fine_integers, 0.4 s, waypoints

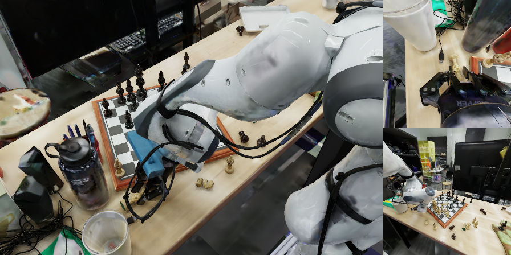R 417 219 19, 16 62 -77, 96 -27 -2, 38. Camera -16 432 798, 49 -46 -74, -69 -73 0
41726,21935,1880,-20879,-15687,-7321,3846

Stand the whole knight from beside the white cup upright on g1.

41818,22072,1957,-20730,-15939,-7505,3761
